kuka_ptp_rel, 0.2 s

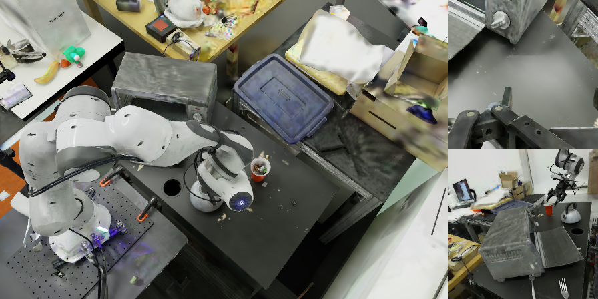R joints -36 20 -6 -127 66 120 26, 492 -225 155, 50 59 -64, 83 -53 16, 86. Camera 58 -586 1299, 35 29 -89, 64 -77 0

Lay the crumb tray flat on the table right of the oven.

PTP_REL {A1 4.68, A2 -6.42, A3 3.95, A4 -7.41, A5 -0.76, A6 8.84, A7 -3.56}
GRIP(81.9)
